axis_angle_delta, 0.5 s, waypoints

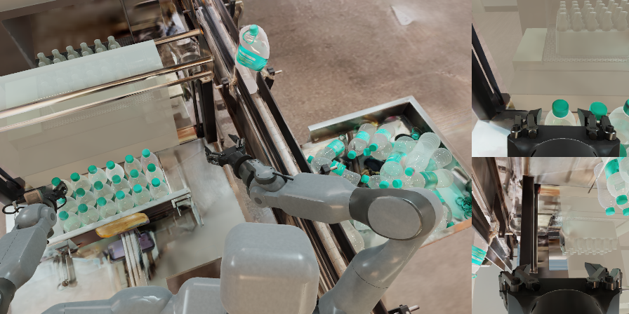R 540 105 323, 76 51 -40, -56 83 0, 89. L 439 692 141, 72 35 -59, 44 -90 0, 60. Camera -127 5 1296, 53 3 -85, 6 -100 0

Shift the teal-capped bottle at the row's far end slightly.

right position: 0.0 0.0 0.0; rotation: -0.54 0.77 0.33 0.1; gripper: 8.9
left position: 2.4 1.0 -2.8; rotation: 0.06 0.98 -0.18 0.1; gripper: 6.0
